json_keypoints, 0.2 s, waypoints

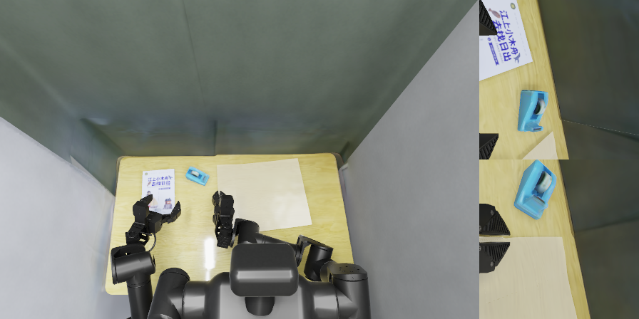R 405 142 33, 77 18 -61, 2 -96 -27, 9. L 373 347 119, 78 -21 -59, -27 -96 -1, 108. Camera 44 33 1278, 39 1 -92, -2 -100 -2
{"right": {"points": [312.8, 119.9, 106.5, 404.6, 155.8, 36.7, 405.0, 128.3, 29.0]}, "left": {"points": [279.5, 372.3, 189.4, 356.0, 285.2, 118.3, 390.1, 408.4, 119.0]}}

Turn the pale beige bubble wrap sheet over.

{"right": {"points": [311.5, 121.6, 106.4, 403.3, 153.5, 35.3, 403.6, 134.3, 29.9]}}
